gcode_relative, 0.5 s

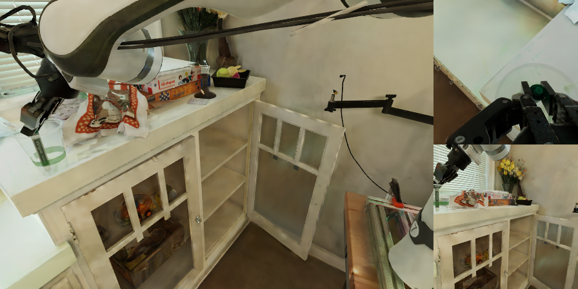R 833 220 500, 59 33 -74, 48 -87 0, 18. Camera 305 474 720, 34 -79 -51, -92 -39 0

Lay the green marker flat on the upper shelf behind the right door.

G91 G1 X-1.5 Y-2.5 Z104.5 A-0.8 B-0.1 C0.4 S0.2
